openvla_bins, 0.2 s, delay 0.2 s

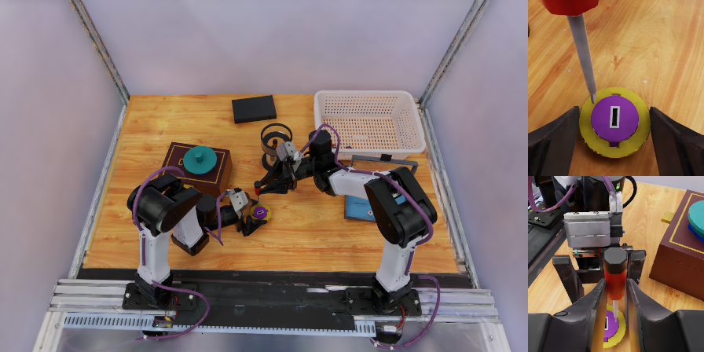R -6 31 925, -95 29 -11, -31 -83 47, 18. L -13 111 1027, 91 -23 34, 38 79 -48, 65. Camera 976, -2 -50 -86

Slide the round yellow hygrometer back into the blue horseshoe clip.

128 128 128 128 128 128 0 128 128 128 128 128 128 74
